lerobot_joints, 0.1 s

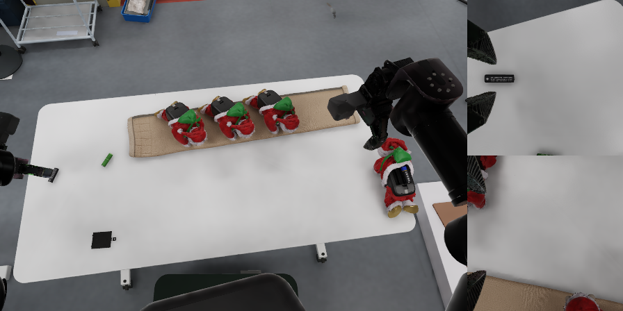R joints -74 -45 70 -62 16 -4 89, 554 -371 163, -4 -4 -100, 95 32 -5, 94. L joints -38 47 -17 -67 -7 67 -59, 491 553 60, 27 -6 -96, -23 -97 0, 39. Camera 152 -10 922, 41 -2 -91, -1 -100 1
{"right_j1.pos": -74.1, "right_j2.pos": -45.4, "right_j3.pos": 70.4, "right_j4.pos": -62.1, "right_j5.pos": 16.2, "right_j6.pos": -4.0, "right_j7.pos": 88.8, "right_grip.pos": 100, "left_j1.pos": -37.5, "left_j2.pos": 47.4, "left_j3.pos": -17.1, "left_j4.pos": -66.6, "left_j5.pos": -7.4, "left_j6.pos": 67.3, "left_j7.pos": -59.3, "left_grip.pos": 41}

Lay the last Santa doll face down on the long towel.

{"right_j1.pos": -75.0, "right_j2.pos": -48.3, "right_j3.pos": 71.8, "right_j4.pos": -61.6, "right_j5.pos": 18.4, "right_j6.pos": -15.7, "right_j7.pos": 86.9, "right_grip.pos": 100, "left_j1.pos": -37.5, "left_j2.pos": 47.4, "left_j3.pos": -17.1, "left_j4.pos": -66.6, "left_j5.pos": -7.4, "left_j6.pos": 67.3, "left_j7.pos": -59.3, "left_grip.pos": 42}
